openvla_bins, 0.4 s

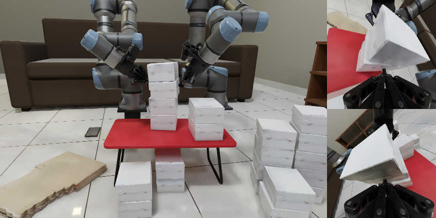R -59 -110 944, 75 53 40, -14 72 -68, 0. L 79 -105 921, -49 55 68, 14 -72 68, 1. Camera 569, 1 -96 -28

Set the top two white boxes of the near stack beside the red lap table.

128 120 125 128 128 128 0 128 120 126 128 128 128 1
